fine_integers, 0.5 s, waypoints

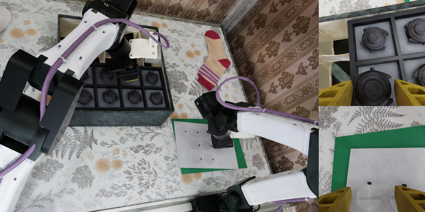R 219 -365 40, 11 -66 -75, -98 4 -17, 44. L 400 -41 137, 1 -63 -78, -99 10 -9, 40. Camera 2 197 723, 39 -41 -82, -18 -91 38
21911,-36471,3971,17575,-19471,8409,4438,39999,-4136,13732,17260,-19589,7006,3966

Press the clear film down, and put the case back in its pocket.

20355,-37159,3643,17218,-18963,7853,4446,39488,-4029,13415,17149,-19054,6709,2556
